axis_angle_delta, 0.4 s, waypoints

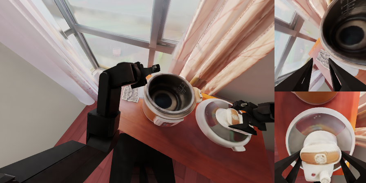R 333 -444 163, 13 23 -96, 91 -41 3, 93. L 510 8 275, 56 -40 -72, -83 -24 -51, 42. Base. Camera 218 24 624, 50 3 -86, 2 -100 -2

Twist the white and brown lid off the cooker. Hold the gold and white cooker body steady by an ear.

right position: 0.1 0.1 -5.1; rotation: -0.15 0.91 0.39 0.4; gripper: 8.1
left position: 0.9 -6.3 1.1; rotation: 0.15 0.90 0.41 15.4
base: 0.0 0.0 0.3
